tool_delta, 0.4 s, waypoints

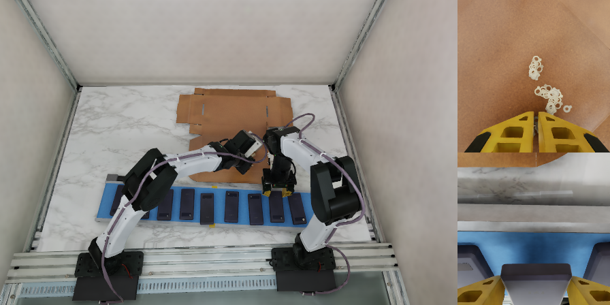R 193 913 367, 0 95 -32, 100 0 0, 45. L 100 951 519, 40 82 41, 70 1 -71, 3. Camera 977, 3 87 50, 100 -4 0

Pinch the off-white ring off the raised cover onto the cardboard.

R500500500500500500455 L504500498501502499497
